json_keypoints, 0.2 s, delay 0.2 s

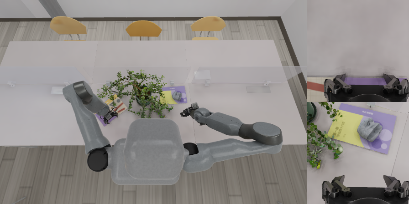R 352 -305 140, 35 14 -93, 37 -93 0, 89. L 313 329 7, -8 -7 -99, -66 75 0, 89. Camera 12 -38 1338, 33 0 -94, -1 -100 0
{"right": {"points": [310.9, -321.9, 251.7, 332.1, -254.0, 140.7, 372.9, -355.5, 140.2]}, "left": {"points": [323.2, 337.8, 125.8, 277.1, 370.1, 6.5, 349.0, 287.7, 6.5]}}

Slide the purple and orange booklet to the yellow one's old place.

{"right": {"points": [310.7, -321.8, 251.6, 332.0, -254.1, 140.6, 372.7, -355.3, 140.2]}, "left": {"points": [358.7, 383.9, 127.1, 327.6, 429.0, 7.1, 385.8, 336.4, 7.1]}}
